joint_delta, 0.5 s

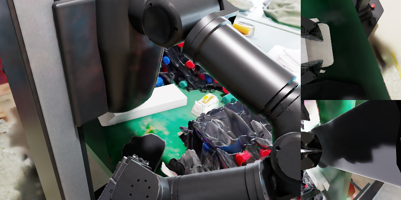R joints -4 -69 120 -122 154 33 50, -28 -104 64, 48 55 -68, -43 82 37, 0. L joints -21 69 -60 -131 -47 -56 -81, 109 245 54, -18 10 -98, 48 88 0, 41. Camera -402 -561 716, 57 59 -57, 72 -70 0

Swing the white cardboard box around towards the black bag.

R500502501501498502499500 L351424405665665271357495
